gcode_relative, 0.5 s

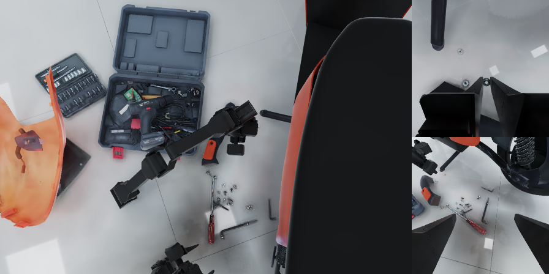R 177 -162 273, 76 2 -65, 2 -100 -1, 86. L 528 128 99, 32 -25 -91, -59 -80 1, 9. Camera 296 23 1217, 9 15 -98, 86 -51 0

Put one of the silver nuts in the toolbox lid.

T2 G91 G1 X7.7 Y125.2 Z6.8 A-2.4 B-4.8 C21.3 S0.0
